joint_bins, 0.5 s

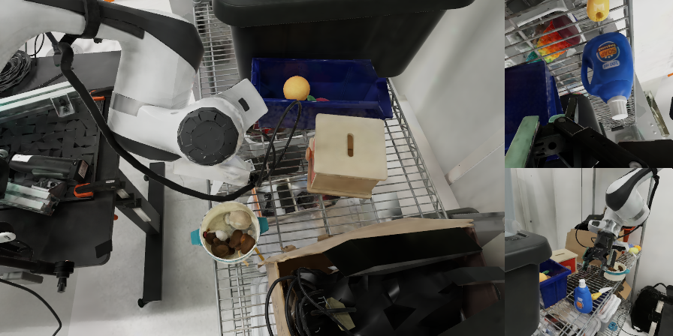R joints -57 51 48 -109 2 133 -96, 591 0 129, -3 64 -77, -97 17 18, 88. Camera 640 -427 713, 2 45 -89, 100 -7 -1

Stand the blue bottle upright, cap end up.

done
